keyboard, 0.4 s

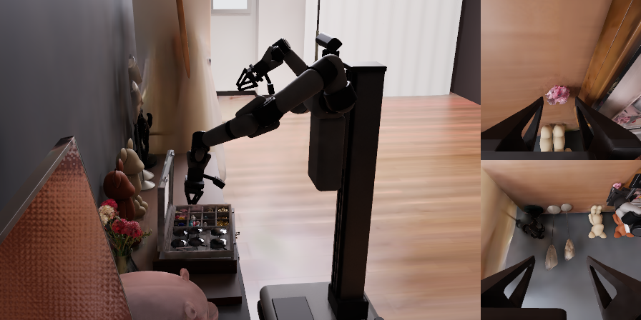R -2 439 2063, -78 62 -8, 8 -2 -100, 89. L -177 798 1727, -15 98 -14, 11 -12 -99, 55. Camera 838, 0 34 94, 100 0 0

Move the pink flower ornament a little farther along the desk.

L> f8 s2 z2
